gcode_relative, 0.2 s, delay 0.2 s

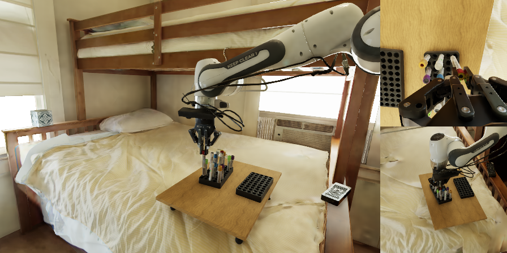R 699 16 346, -3 1 -100, 96 28 -3, 16. Camera 194 599 617, 69 -69 -22, -70 -71 3

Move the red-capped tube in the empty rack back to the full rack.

G91 G1 X0.3 Y0.5 Z0.7 A0.0 B0.0 C0.0 S0.2
